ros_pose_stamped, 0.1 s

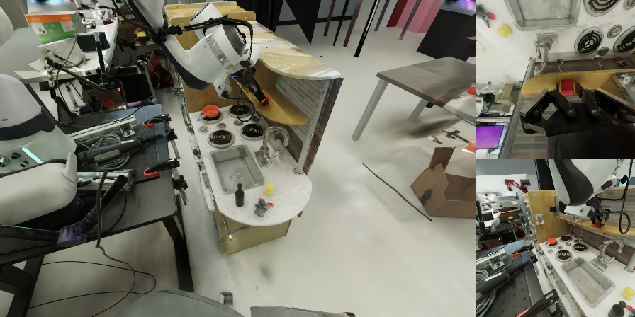R 707 51 266, 57 2 -82, -1 100 1, 46. Camera 431 -603 662, 19 68 -71, 96 -27 0
pose: {position: {x: 0.7066, y: 0.0505, z: 0.2655}, orientation: {x: -0.004, y: 0.954, z: 0.008, w: 0.299}}
gripper: {position: 0.0459}

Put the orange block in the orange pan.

pose: {position: {x: 0.7097, y: 0.0504, z: 0.2618}, orientation: {x: -0.005, y: 0.954, z: 0.004, w: 0.300}}
gripper: {position: 0.0464}
